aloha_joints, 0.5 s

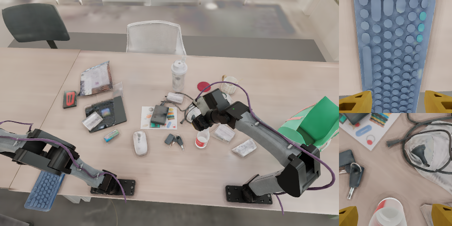R joints 38 84 72 -47 -2 -4, 286 -82 183, 37 33 -87, 67 -75 0, 60. L joints 78 102 85 -76 2 79, 70 618 131, 3 -5 -100, -2 -100 5, 42. Camera -139 36 912, 53 3 -85, 6 -100 0
[1.362, 1.780, 1.491, -1.326, 0.037, 1.382, 0.45, 0.661, 1.471, 1.252, -0.828, -0.034, -0.062, 0.64]

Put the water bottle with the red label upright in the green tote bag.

[1.362, 1.780, 1.491, -1.326, 0.037, 1.382, 0.45, 0.676, 1.485, 1.273, -0.948, -0.031, -0.055, 0.64]
